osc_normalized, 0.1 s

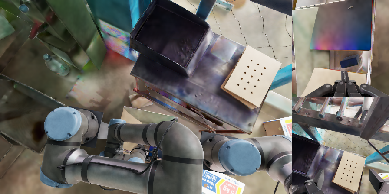R 367 -372 1042, 48 0 -88, 0 -100 0, 88. L -40 28 374, 26 -5 -96, -97 -2 -26, 0. Camera 3 14 1527, 20 4 -98, 19 -98 0

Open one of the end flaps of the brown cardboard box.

[0.000, 0.000, 0.000, 0.000, 0.000, 0.000, -1.00, 0.045, -0.022, -0.103, -0.083, -0.018, 0.007, 1.00]
